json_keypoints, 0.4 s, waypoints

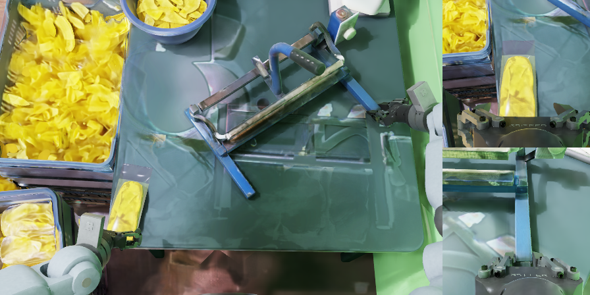R 649 -425 17, 45 32 -84, 57 -82 -1, 29. L 321 263 94, 44 -8 -89, -19 -98 0, 102. Camera 115 14 1306, 32 -1 -95, -2 -100 0
{"right": {"points": [595.3, -462.8, 117.5, 634.8, -404.7, 17.1, 662.9, -445.0, 16.9]}, "left": {"points": [268.0, 272.5, 201.6, 308.9, 202.7, 94.0, 332.6, 322.3, 94.6]}}

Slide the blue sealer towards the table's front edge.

{"right": {"points": [605.8, -461.6, 133.6, 653.7, -415.6, 33.2, 665.2, -432.0, 33.1]}, "left": {"points": [268.2, 272.5, 202.0, 309.0, 202.2, 94.3, 332.9, 322.9, 94.9]}}
